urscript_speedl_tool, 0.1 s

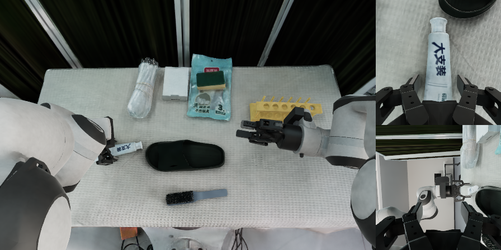R 164 666 273, -98 0 18, -1 100 -1, 60. L -257 834 264, 26 96 6, 19 1 -98, 58. Camera 855, 0 92 40, 100 0 0

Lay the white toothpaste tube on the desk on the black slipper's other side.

speedl(in_tool([-0.002, -0.004, 0.007, -0.10, 0.07, 0.13]), a=5) # right
rq_move(74) # right
speedl(in_tool([-0.002, -0.001, -0.010, 0.00, 0.00, 0.00]), a=5) # left
rq_move(203) # left
